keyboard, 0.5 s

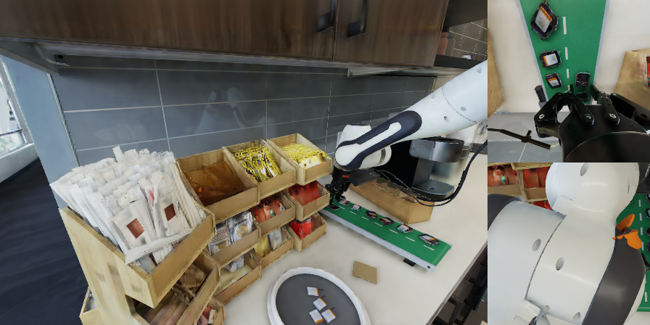R 381 448 770, -8 98 16, -88 0 -47, 45. Camera 528, -1 32 95, 100 4 0

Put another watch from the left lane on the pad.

> a3 r1 s1
